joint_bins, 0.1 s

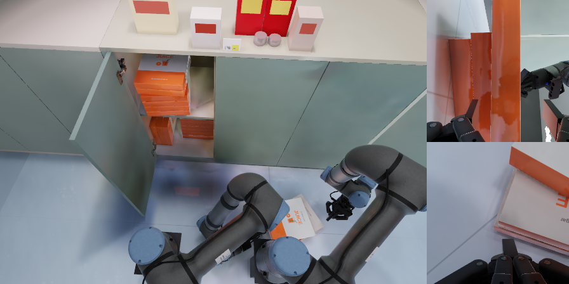R joints -128 -152 -103 -46 91 180, 263 -598 98, -39 32 -86, 64 77 0, 0. L joints -140 -181 -118 -63 -81 90, 180 -258 94, 52 -85 -5, 2 -4 100, 70. Camera -111 7 1454, 51 3 -86, 7 -100 0

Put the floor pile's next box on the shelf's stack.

128 128 128 128 128 128 0 127 129 129 125 127 128 203
